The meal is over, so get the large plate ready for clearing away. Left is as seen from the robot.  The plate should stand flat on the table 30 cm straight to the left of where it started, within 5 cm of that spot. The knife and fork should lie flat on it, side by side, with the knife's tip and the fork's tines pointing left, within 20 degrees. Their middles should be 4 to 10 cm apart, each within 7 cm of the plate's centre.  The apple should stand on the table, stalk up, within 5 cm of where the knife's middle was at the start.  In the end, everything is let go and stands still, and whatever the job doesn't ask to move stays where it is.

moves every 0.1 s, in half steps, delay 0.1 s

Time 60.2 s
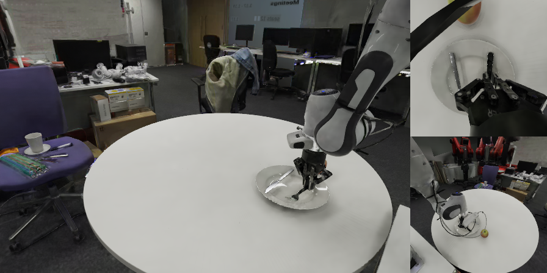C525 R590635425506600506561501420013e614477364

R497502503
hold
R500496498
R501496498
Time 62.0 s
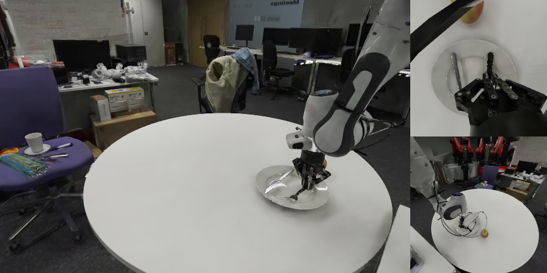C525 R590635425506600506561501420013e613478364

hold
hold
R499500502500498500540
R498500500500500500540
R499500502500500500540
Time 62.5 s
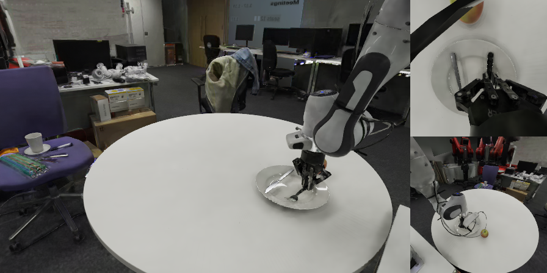C525 R590635425506600506561501421018e613478364

R498500500500500500540
R498500500500500500540
R500500500500500500540
R500500500500500500536
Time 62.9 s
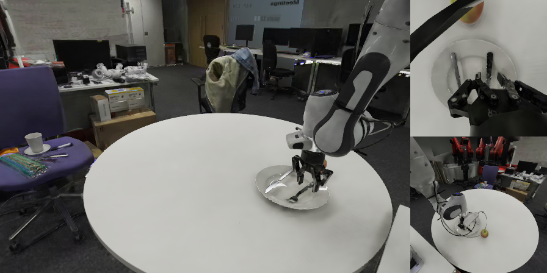C525 R590635425506600506561501421055e613478364

R500500502500500500527
R500500502500500500518
R500500502500500500508
R500500502
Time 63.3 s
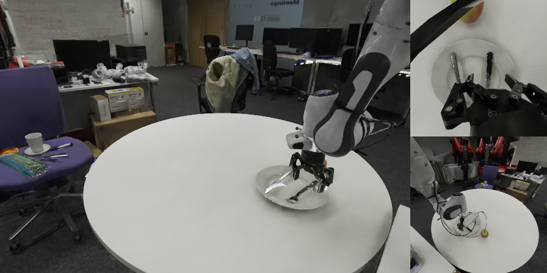C525 R590635425506600506561501421087e613478364

R500502500
R500502500
R500502500
R500502500
R500502500
R500502500
R502478508499498502500
R504454516
R515452542497494503500
R527458565494492501500
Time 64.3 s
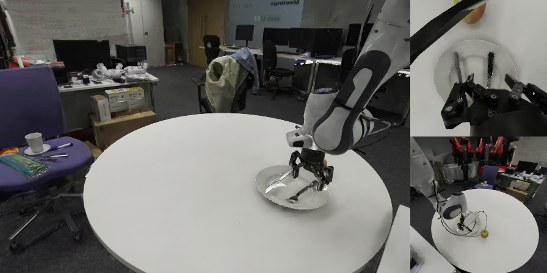C525 R589633427505600506562502421087e614477363

R533472580492490502500
R535490588492488502500
R530506587490488502500
R524518579490490502500
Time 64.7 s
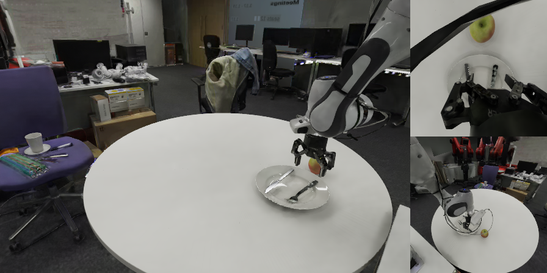C525 R594627438503600506566503424087e619476364

R517526568490492502500
R514534554490492502500
R511536543490494502500
R510536532492494502500
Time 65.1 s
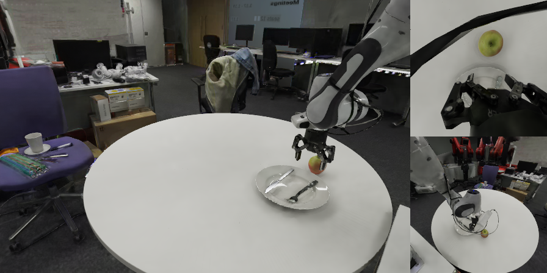C525 R598628448501600504569502427087e621479369

R508532525492496502500
R507528521492496502500
R506524517492498502500
R506524517492498502500
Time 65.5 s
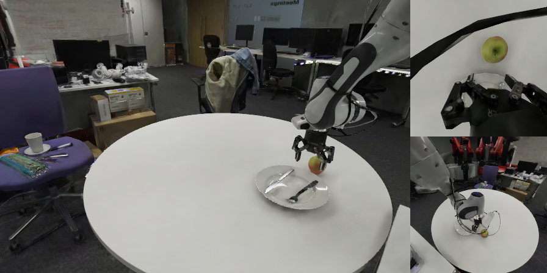C525 R600631451501600503571502429087e622483373

R506524517492498502500
R505522513494498500500
R502520510494498500500
R499516504494500500500
